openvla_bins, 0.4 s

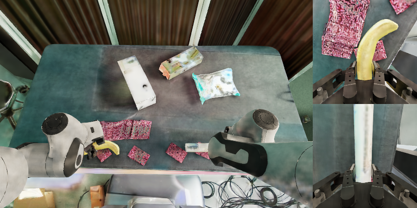R 303 188 793, 0 45 89, 0 89 -45, 35. L -279 188 795, 0 41 91, 39 84 -38, 35. Camera 856, 0 -41 -91

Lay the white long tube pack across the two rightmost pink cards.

61 132 128 128 129 128 0 128 130 132 128 128 128 104
